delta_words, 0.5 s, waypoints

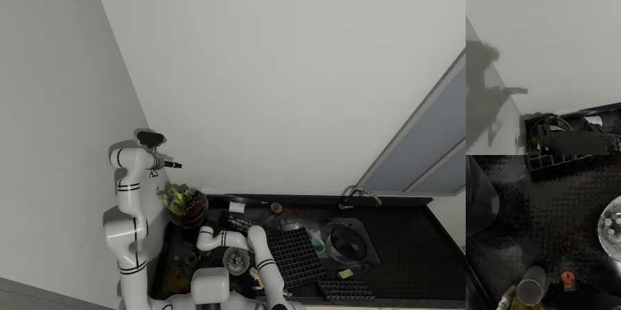R -140 1137 330, -11 99 4, 86 11 -50, 22. L -271 663 581, 8 79 61, 98 3 -17, 62. Camera 1255, 1 72 70, 100 -1 0

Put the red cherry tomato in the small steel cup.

R left 24 up 1 away 1 cw 2 tipleft 1 close 1
